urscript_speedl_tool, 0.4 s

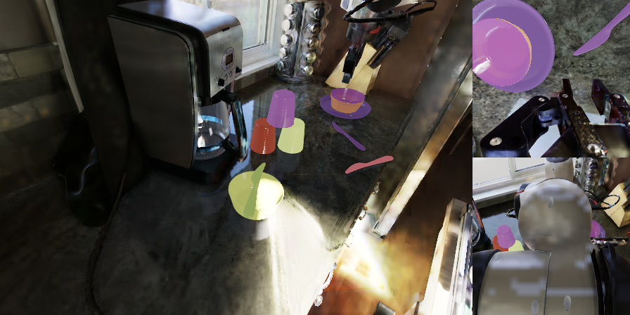R 349 262 762, 5 99 16, -52 16 -84, 28. Camera 430, 1 61 79, 100 -2 0

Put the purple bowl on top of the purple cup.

speedl(in_tool([0.027, -0.066, 0.127, 0.08, 0.04, -0.01]), a=5)
rq_move(185)
